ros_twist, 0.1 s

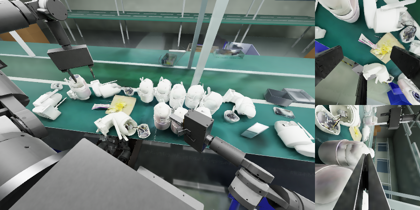R 425 99 204, 35 91 -21, 8 20 98, 0. L 423 649 239, 0 1 -100, 81 -58 -1, 86. Base. Head 27 48. Camera 144 34 593, 60 31 -74, 46 -89 0

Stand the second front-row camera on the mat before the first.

right_twist: {linear: {x: -0.001, y: 0.000, z: -0.003}, angular: {x: 0.00, y: 0.00, z: 0.00}}
right_gripper: {position: 0.000}
left_twist: {linear: {x: -0.012, y: -0.289, z: 0.030}, angular: {x: -0.01, y: 0.00, z: 0.05}}
left_gripper: {position: 0.086}
cmd_vel: {linear: {x: 0.000, y: 0.000}, angular: {z: 0.00}}
head: {pan: 0.00, tilt: 0.00}
